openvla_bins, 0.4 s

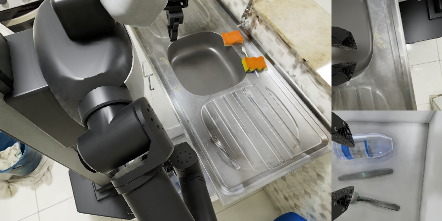R 52 270 943, 7 46 88, -50 -75 43, 79. L 26 -333 986, -6 39 92, -21 -90 37, 22. Camera 819, 0 -46 -89

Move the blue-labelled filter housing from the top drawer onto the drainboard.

143 153 110 127 131 120 226 128 128 128 128 128 128 64
